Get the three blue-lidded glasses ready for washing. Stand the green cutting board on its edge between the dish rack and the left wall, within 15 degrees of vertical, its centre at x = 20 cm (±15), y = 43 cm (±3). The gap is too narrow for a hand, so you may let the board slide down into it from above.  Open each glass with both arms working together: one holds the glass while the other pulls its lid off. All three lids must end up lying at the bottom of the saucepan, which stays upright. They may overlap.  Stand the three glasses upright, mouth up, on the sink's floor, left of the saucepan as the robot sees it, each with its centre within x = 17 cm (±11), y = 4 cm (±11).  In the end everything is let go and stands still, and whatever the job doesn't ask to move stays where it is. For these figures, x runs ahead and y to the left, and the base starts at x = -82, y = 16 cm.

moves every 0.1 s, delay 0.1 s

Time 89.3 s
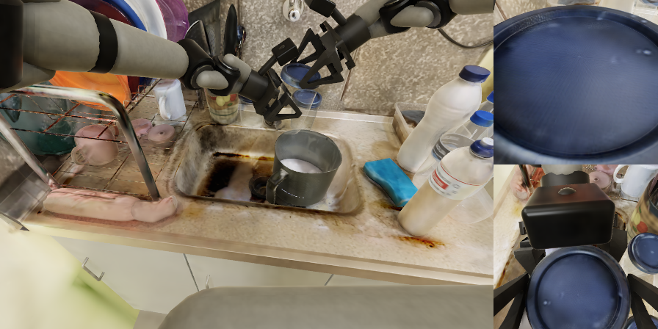C544 R525558375424565495490496599084e578500291 L528577375584551519520504402073e448512296

R502501498
R502501498
R501502498
hold
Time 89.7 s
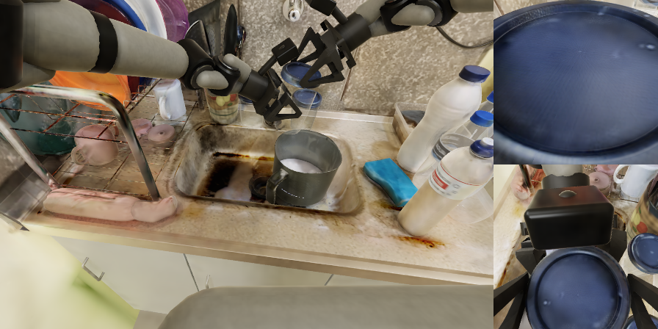C544 R526557374424565495490497599084e578500291 L528577375584551519520504402073e448511295

hold
L499500499499498500490e500496498
L495501496498490502490e500487493
L486503492496481505490e500475485
L475504488495475508490e501467479
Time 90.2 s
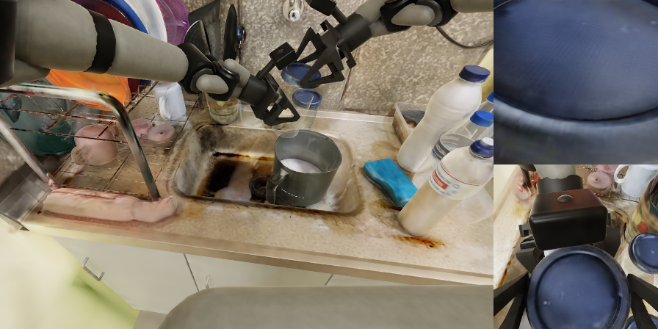C544 R526557374424565495490497599084e578500291 L526580373579555528533500406073e448508293

L461506488495472511490e501466476
L457507486495475511490e500471477
L469503489497483508490e500481483
L486497497500493503490e500491492
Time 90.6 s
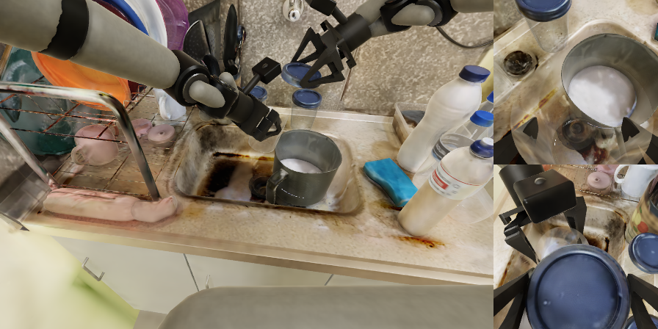C544 R526557374424565495490497599084e578500291 L510585366557568546563500422073e448498286

L498495501
L500495501
L500495502
L501495502
L501495501
L500496501
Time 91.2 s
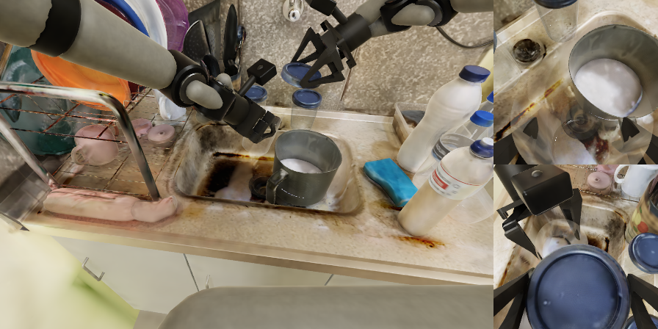C544 R526557374424565495490497599084e578500291 L509584367556568547564501423073e448497285

L500498500
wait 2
L500503504500499500490e501502504
L498515516501496499490e503513513
L495533529503492497490e505528525
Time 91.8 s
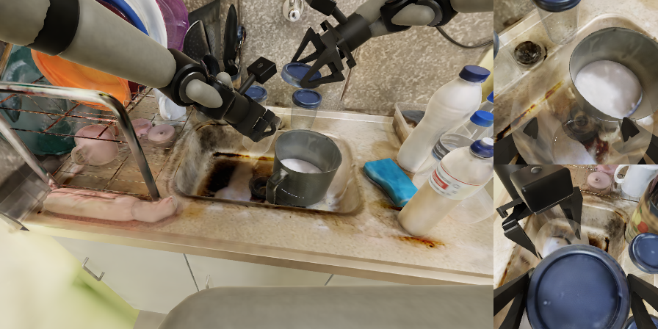C544 R526557374424565495490497599084e578500291 L509585369555567549565502424073e449501287

L494550536504489496490e507544534
L496561534504487495490e510555535
L499567529505486495490e513561531
L501566522505487495490e515562525
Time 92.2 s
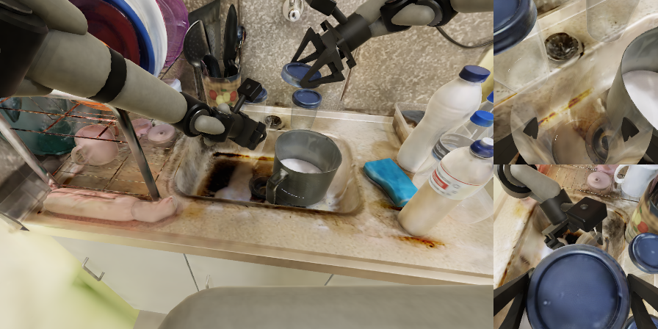C544 R526557374424565495490497599084e578500291 L504606384548559565579503439073e452518298

L504560512504489495490e515558517
L505548505502491496490e513546510
L505528502502494498490e509529505
L505508502502497499490e505511502
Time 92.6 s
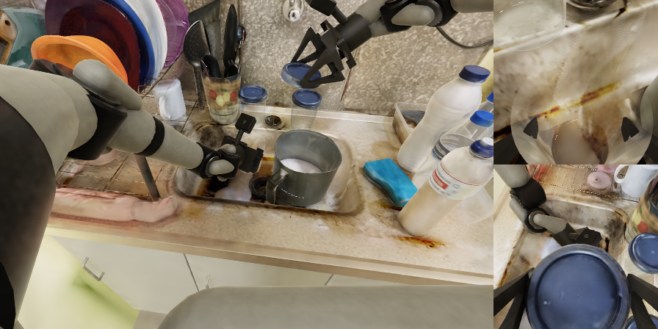C544 R526557374424565495490497599084e578500291 L505626388542553574587501450073e456535303

L502503500
hold
hold
hold
L501501501500500500518
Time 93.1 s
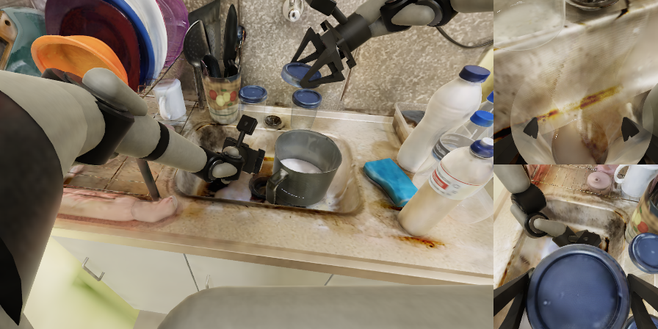C544 R526557374424565495490497599084e578500291 L505626388542553574587501451073e456537304

L501501500500500500518
L501501499500500500515
hold
hold
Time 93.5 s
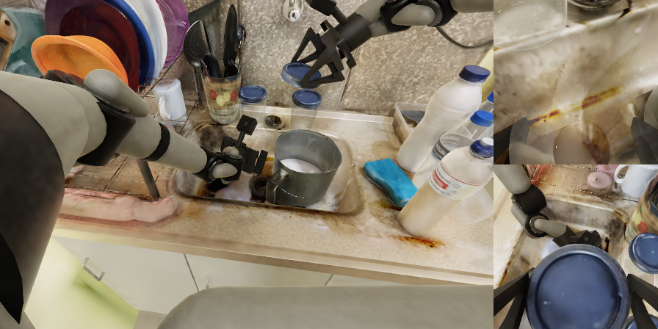C544 R526557374424565495490497599084e578500291 L505626388541552574587501451089e457537304

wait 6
L500495501500502500500e499495500
L503482503501507500500e498485499
L504465503502513500500e496471497
L503447504503518501500e494457493
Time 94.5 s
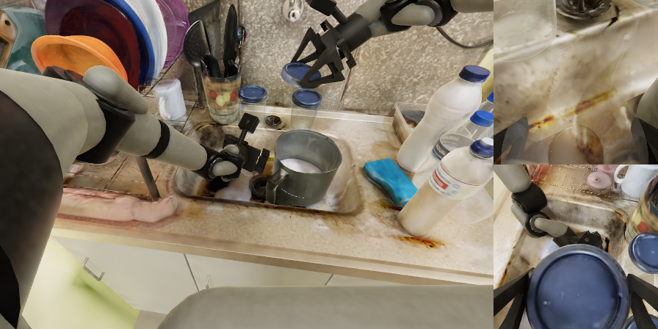C544 R526557374424565495490497599084e578500291 L508620389549551571582501442089e456532303

L500438499502521502500e493449488
L499431492502522503500e494443482
L498428484501523504500e495441477
L496429477500522504500e496443471
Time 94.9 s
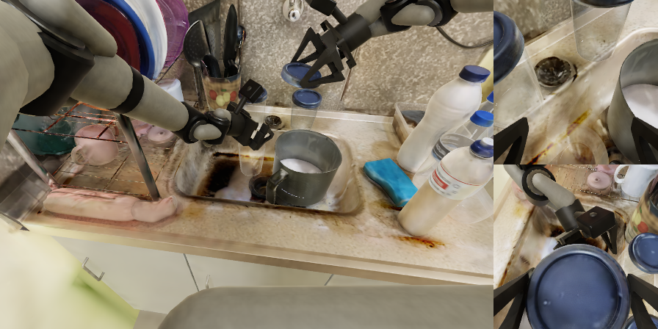C544 R526557374424565495490497599084e578500291 L511594385569551552558504419089e455513297

L493433472499520504500e497448468
L492442468498518504500e498455467
L492452469498515504500e499464469
L492464475498510503500e499473474
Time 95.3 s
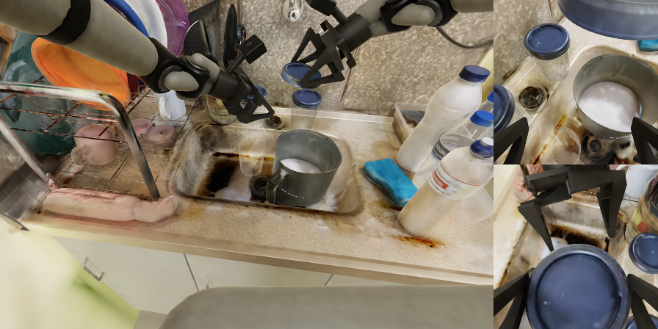C544 R526557374424565495490497599084e578500291 L510571373577555531533505406089e454496286

L493478484498505502500e499484483
L495492492e499492492
L496500496
L496503497
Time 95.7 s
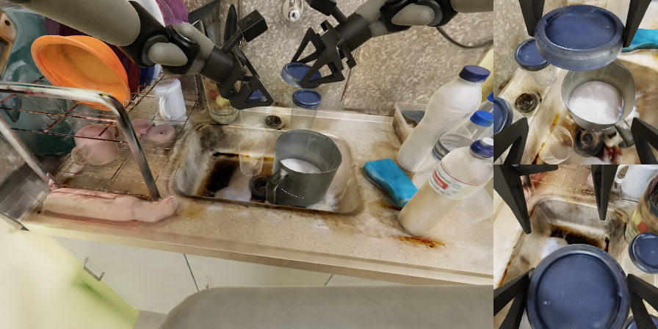C544 R526557374424565495490497599084e578500291 L509565369578557527529506404089e454491281

L496501498
L496501498
L497501499
hold
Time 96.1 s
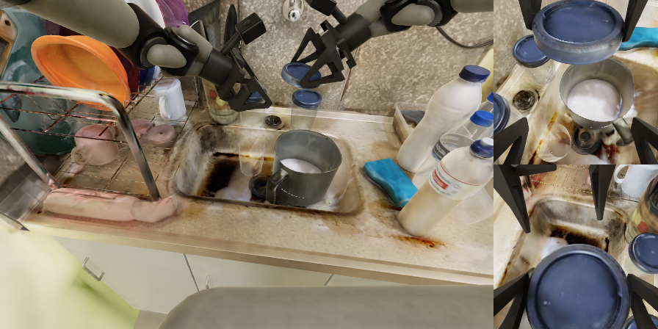C544 R526557374424565495490497599084e578499291 L508565369578557526529505404089e454491281

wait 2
R500507495500499496490e499497499
R501527481501494486490e496492495
R506548465503489475490e492487491
R512553459505486471490e490484489
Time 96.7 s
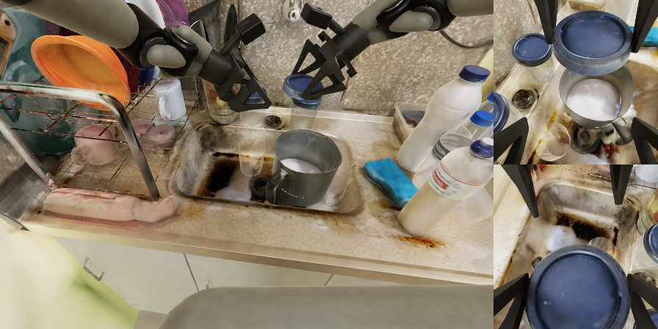C544 R528569367438578490483499599084e577497289 L508565369578557526529504404089e454491281

R516543462505485474490e490484489
R514525476505489483490e493489492
R506508492503495493490e497494496
hold
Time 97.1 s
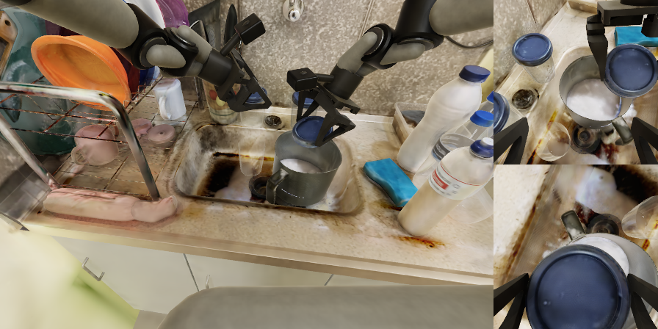C544 R533582356462591486469501595084e575493286 L508565369578557526529504404089e454491281

R500499502
R500499501
hold
hold
hold
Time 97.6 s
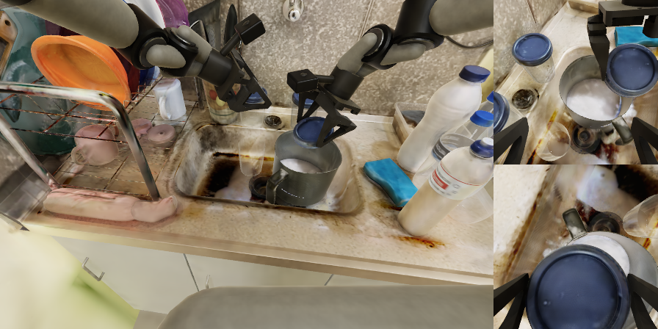C544 R534582356462592486468501595084e575494287 L508565369578557526529504404089e454491281

R499505505501502501490e500502503
R498521513501506501490e499513513
R497544521500511502490e498527525
R495568522498514502490e497541533
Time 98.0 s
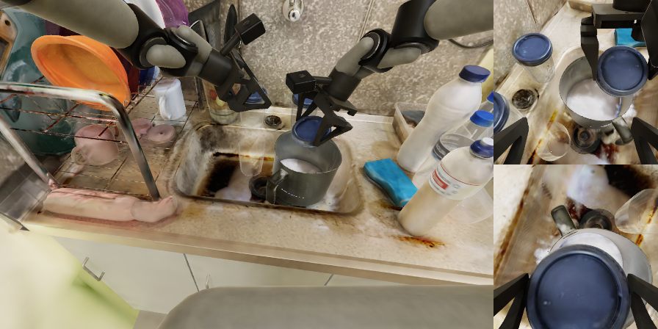C544 R533589362460591493476497597084e574499291 L508565369578557526529504404089e454491281

R494580519498516501490e495550534
R493583513498516501490e494554530
R493578506498514500490e493552524
R494564501498511500490e494544516
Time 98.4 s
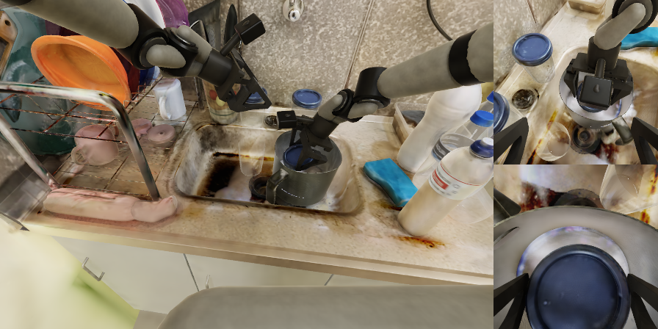C544 R532620369459591501499498600084e572516301 L508565369578557526529504404089e454491281

R495541498498507500490e496528509
R497517498499503500490e498511503
R499501502
R500497503
